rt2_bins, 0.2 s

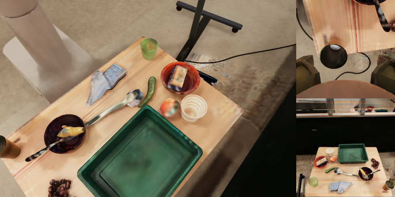R 399 -356 166, 5 0 -100, 99 -16 5, 146. Camera 833 -151 719, -31 34 -89, 74 67 0

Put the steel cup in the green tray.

0 112 118 113 128 135 128 29
